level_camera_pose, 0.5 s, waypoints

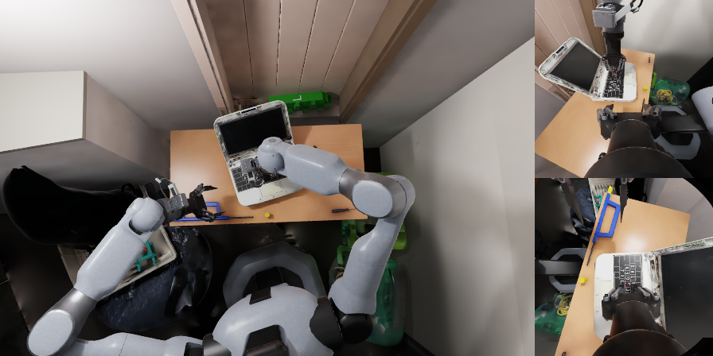R -38 1302 197, -19 98 -2, -30 -4 95, 21. L -169 1237 93, 62 76 19, 34 -4 -94, 87. Camera 1363, 0 99 14, 100 0 0
R491826299481598498470496595021 L458809273562576519534496406087

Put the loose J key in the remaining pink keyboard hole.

R491821300481598498471496595020 L458809273562576519534496406086
